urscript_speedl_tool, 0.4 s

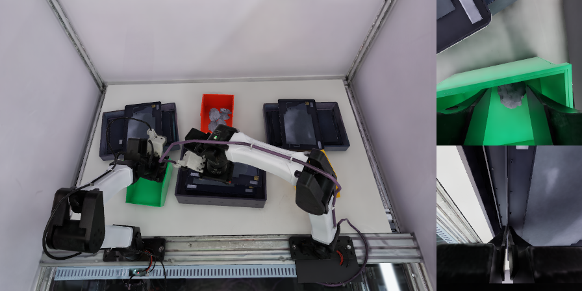R -2 822 362, -9 100 2, 19 0 98, 2. L -263 930 449, 18 84 51, 94 0 -34, 52. Camera 953, -3 85 52, 100 3 0

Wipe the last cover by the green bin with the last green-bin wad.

speedl(in_tool([0.003, -0.019, 0.069, 0.00, 0.00, -0.09]), a=5) # right
rq_move(255) # right
speedl(in_tool([0.000, 0.000, 0.000, 0.00, 0.00, 0.01]), a=5) # left
rq_move(99) # left
